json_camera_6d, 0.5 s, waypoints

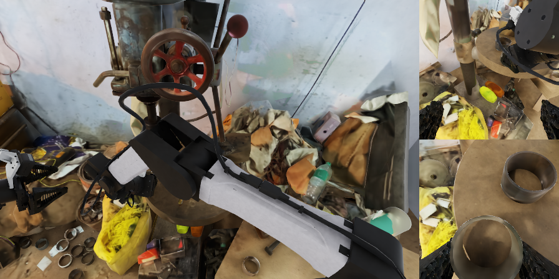R -207 139 756, 15 9 98, 98 15 -16, 55. L -410 109 609, 70 -13 71, 66 49 -57, 94. Camera 623, 6 -77 -63
{"right": {"position": [-0.207, 0.139, 0.756], "rotation": [0.162, -0.985, 0.061, 0.975, 0.150, -0.164], "gripper": 0.055}, "left": {"position": [-0.410, 0.109, 0.609], "rotation": [0.276, -0.862, -0.426, 0.661, 0.491, -0.567], "gripper": 0.094}}

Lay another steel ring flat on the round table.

{"right": {"position": [-0.208, 0.133, 0.758], "rotation": [0.191, -0.981, 0.031, 0.970, 0.184, -0.158], "gripper": 0.041}, "left": {"position": [-0.410, 0.109, 0.609], "rotation": [0.273, -0.860, -0.432, 0.658, 0.494, -0.568], "gripper": 0.094}}
